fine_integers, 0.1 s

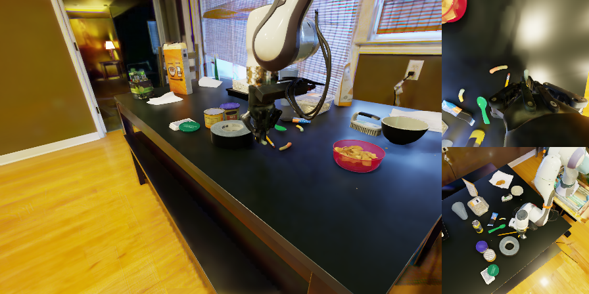R 575 52 44, -1 0 -100, 30 95 0, 14. Camera 170 513 330, 71 -53 -45, -62 -78 -7
57513,5177,4431,-4733,-30989,3,1360

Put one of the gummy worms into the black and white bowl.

50072,-2649,7637,-5293,-30898,17,1
